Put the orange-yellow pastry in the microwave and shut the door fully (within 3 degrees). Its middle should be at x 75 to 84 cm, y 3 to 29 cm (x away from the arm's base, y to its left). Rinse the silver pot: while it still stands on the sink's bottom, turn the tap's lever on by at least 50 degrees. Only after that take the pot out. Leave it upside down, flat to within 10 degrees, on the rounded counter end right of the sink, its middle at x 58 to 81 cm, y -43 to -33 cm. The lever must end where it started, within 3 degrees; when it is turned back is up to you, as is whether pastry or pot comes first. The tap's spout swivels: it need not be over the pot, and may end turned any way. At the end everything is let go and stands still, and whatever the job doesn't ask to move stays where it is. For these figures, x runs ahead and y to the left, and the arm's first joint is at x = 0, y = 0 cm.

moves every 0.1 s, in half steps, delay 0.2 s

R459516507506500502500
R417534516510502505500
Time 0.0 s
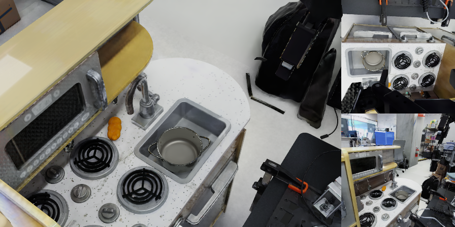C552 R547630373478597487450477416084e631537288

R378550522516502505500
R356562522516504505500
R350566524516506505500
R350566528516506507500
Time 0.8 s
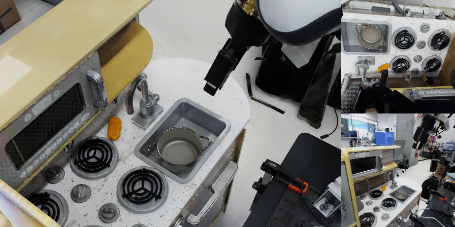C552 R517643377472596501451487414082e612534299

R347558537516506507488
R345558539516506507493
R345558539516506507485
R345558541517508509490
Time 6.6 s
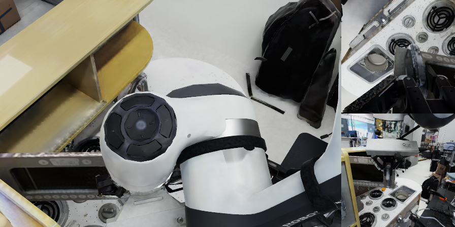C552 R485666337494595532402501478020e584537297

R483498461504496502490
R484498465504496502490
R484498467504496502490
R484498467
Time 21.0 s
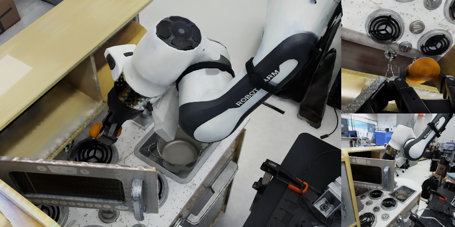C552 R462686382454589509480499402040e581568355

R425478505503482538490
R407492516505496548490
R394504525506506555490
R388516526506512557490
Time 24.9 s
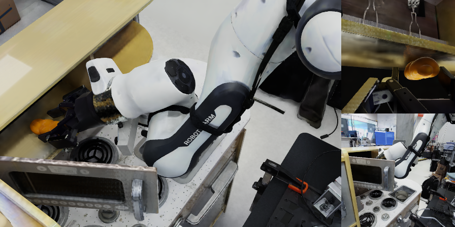C552 R432685384418557510488500401058e560586353

R636476511487534463500
R655478513483546457500
R668482510481554453500
R672482504481558453500
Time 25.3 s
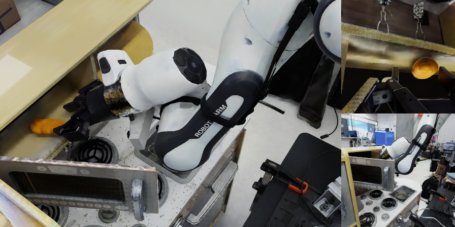C552 R442683388425565516478499402058e562577349

R672480500481558453500
R673482496479556454500
R660482481481546459500
R651484466483536463500
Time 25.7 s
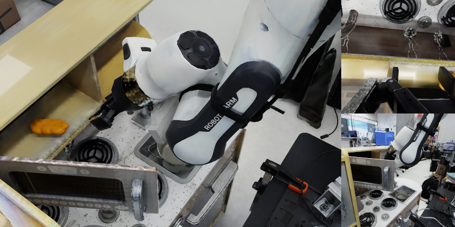C552 R463682393448580528451499413058e564560335

R630484441486518465492
R616482420490504469492
R596478392492484473486
R583472371496468476492
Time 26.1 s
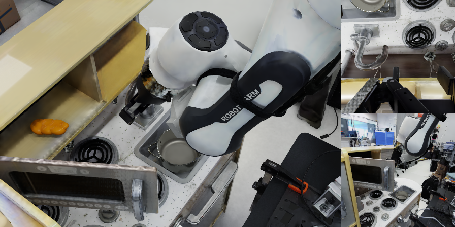C552 R482679391468590530438504422053e570549323

R572466353498450478484e589442428
R565462342500438478490
R562458336501432480483
R560458332501430480491
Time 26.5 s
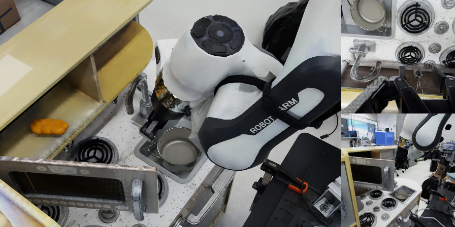C552 R491676376473593524449508414036e579542315

R560456334501428482484
R560456336501428482491
R557456340503428484484
R555456343503430484491
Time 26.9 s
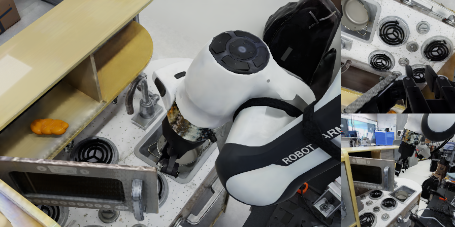C552 R496671353474595516480511403017e590536305

R533462366503440486488
R510468388503448488495
R469478428503464492500
R437490456502476494500
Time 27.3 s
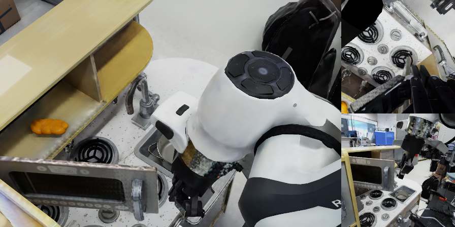C552 R500665331476597508511511401002e601534296

R409498478500486494500
R389506488500490494500
R412514494501494492500
R440520498501496492500
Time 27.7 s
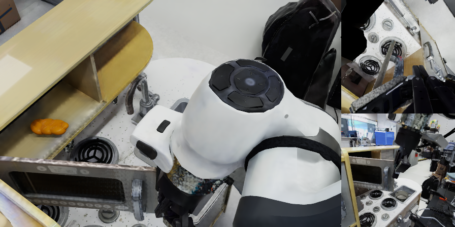C552 R493661323475597507522512403000e601534295

R470520498501496492500
R486514499502496494500
R494508500502496494500
R496504498502496494500
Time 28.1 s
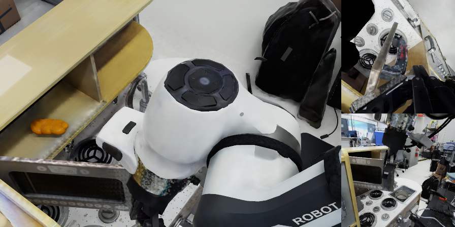C552 R484663323476597505523511403000e593535297

R496504500
R496504502
R498504504
R502504506
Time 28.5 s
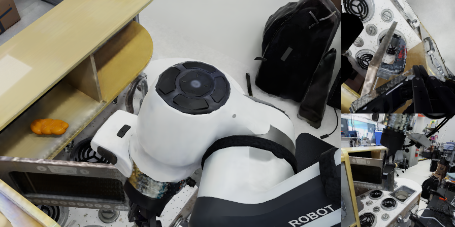C552 R484663322478597506525511404000e592535298

R502502504
hold
hold
hold
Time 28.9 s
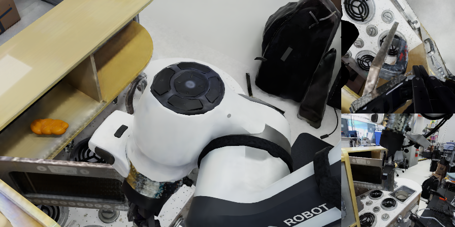C552 R483664323479598506525511404000e591535298

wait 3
R502500530500504504500
R504502560501506508500
R503502566501506510500
R504504582499506514500
R506508587499504516500
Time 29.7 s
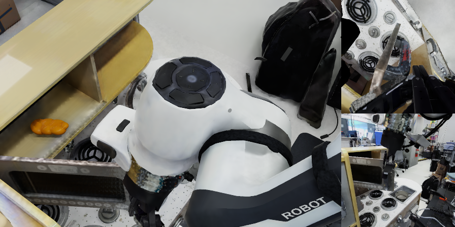C552 R484663327478597507522512403000e591535299

R505510575497502516500
R504512581497504516500
R500512584497504516500
R499510574499502514500
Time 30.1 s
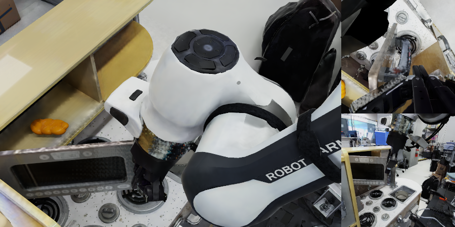C552 R484663339473596507518512402000e590536301

R492510582499502514500
R484510589499504516500
R480508581499504516500
R476510589499504516500
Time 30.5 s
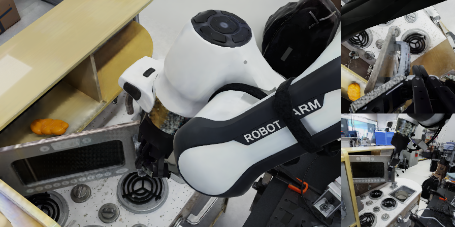C552 R485664350468594505514510401000e588537304

R473512594499504516500
R474510584499504514500
R468512590499504514500
R460512589497504514500
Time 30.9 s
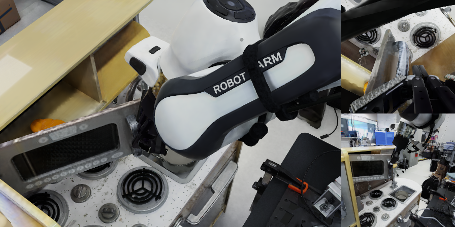C552 R483664360462593504510508401000e585538307

R461512575497502512500
R457514575495502512500
R453514577493502512500
R449514577493502514500
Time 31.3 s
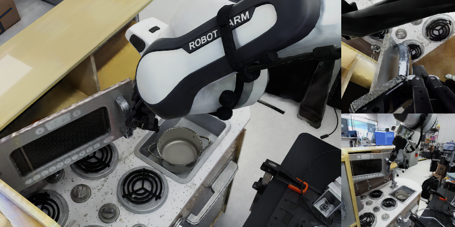C552 R478665373457590504506507400000e579541313

R447514574493502514500
R458514557495502512500
R461512547495500510500
R463510538495500508500
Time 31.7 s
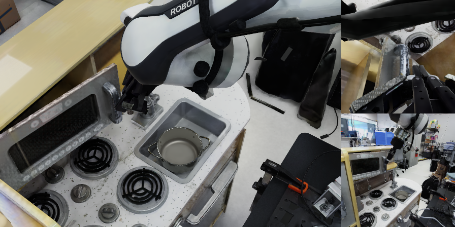C552 R473665382453588502504504400000e576544319

R470508530497500508500
R472508528497500508500
R474508524498500506500
R476508522500498506500
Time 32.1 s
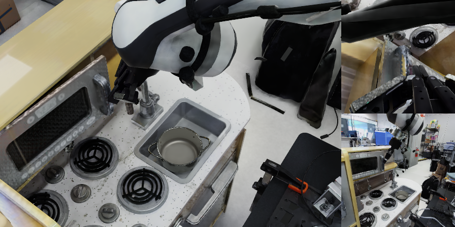C552 R469666387451587500502502400000e573547323

R483508517
R485508515
R485508515500498504500
R485508517
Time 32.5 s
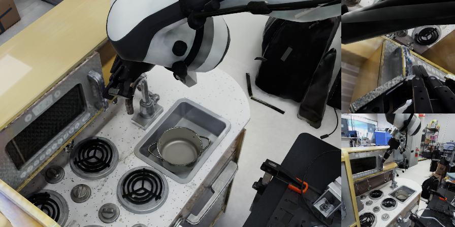C552 R466666390450586500502501400000e571549325

R485506519500500506500
R485506519
R485506519
R485506519
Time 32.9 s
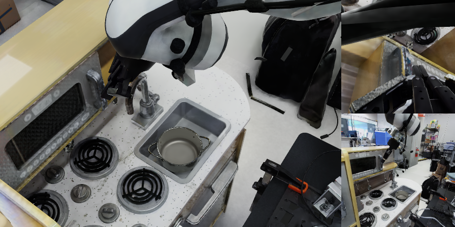C552 R466666390450586498502499400000e571550325

R485504521
R485504521
R485504521
R485504521
R485504521
R513506513504500504500
R542506505504500506500
R567522519503506512500
R590536528503510518500
R601558553502518526500
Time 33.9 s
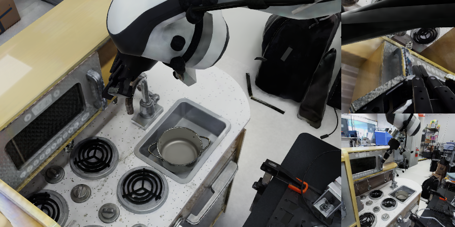C552 R467667390448585497502498400000e571550326

R601572571502524532500
R598586589504528534500
R592598597504530534500
R577606598502528534500
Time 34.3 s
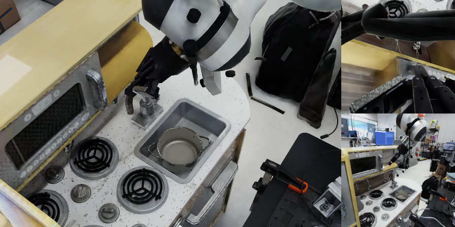C552 R479673398436577501493495400000e576551332

R563606601502524534500
R545604607502520530514
R536606613504518526506
R522610616504514522509
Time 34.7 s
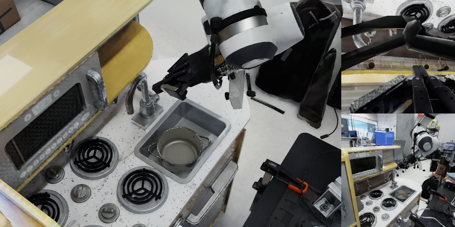C552 R491686412424564510480491403001e580558345

R512612617505510518500
R500616618507506513513e473634574
R490620622508500507509e465646566
R481624623510496503516
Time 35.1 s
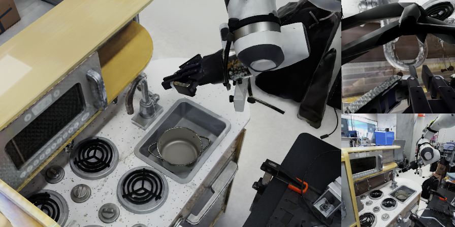C552 R496699428417553514475486404012e582572358

R473628622508492499509
R467630622506490496516
R463632622506490496509
R470604588506492496507
